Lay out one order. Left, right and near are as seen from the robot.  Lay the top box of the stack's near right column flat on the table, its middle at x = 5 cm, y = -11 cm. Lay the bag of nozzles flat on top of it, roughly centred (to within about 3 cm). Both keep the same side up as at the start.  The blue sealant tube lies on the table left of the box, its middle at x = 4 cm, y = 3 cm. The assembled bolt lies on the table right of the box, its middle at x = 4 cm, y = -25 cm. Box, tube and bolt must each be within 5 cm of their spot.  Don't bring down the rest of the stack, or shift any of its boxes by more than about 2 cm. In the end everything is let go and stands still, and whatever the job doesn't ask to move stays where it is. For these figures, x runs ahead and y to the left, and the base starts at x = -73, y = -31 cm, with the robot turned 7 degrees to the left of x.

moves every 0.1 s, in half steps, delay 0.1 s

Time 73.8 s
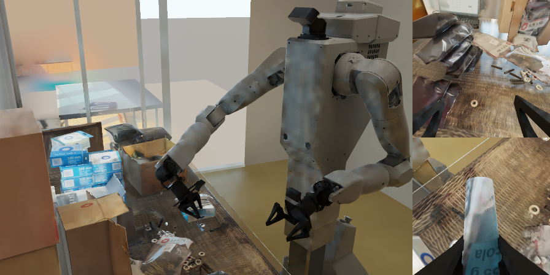C520 R497702565565574480467504406034e511639671 L554674500420536451447497585089e684663591 E476552

R529556482507464507500
R516552490503480505500e495494457
R507544495502494500500e492490474
R494526497
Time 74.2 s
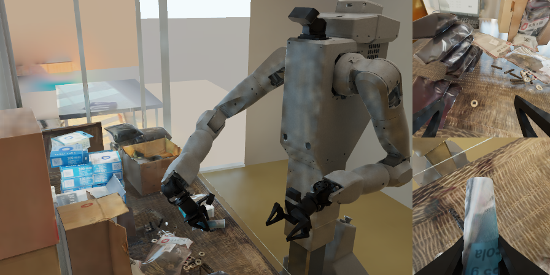C520 R503714563565576494483506402034e510640661 L554674500420536451447497585089e684663591 E476552

R490516496
R496510497500498502516
R505502495500498500516
R509498495500498500511
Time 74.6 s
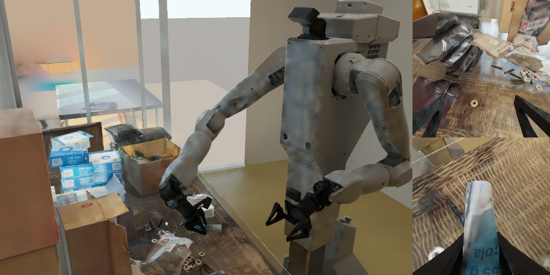C520 R499716563564576493481506402047e510639660 L554674500420536451447497585089e684663591 E476552

R509500497
R507500497
R506500499
R504498499
